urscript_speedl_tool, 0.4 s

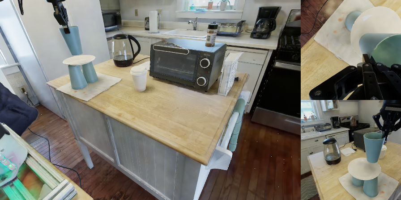R -388 96 773, 0 99 14, -22 -13 97, 3. Camera 405, -2 53 85, 100 3 0

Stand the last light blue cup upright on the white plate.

speedl(in_tool([0.014, 0.022, 0.079, 0.01, -0.01, 0.00]), a=5)
rq_move(255)
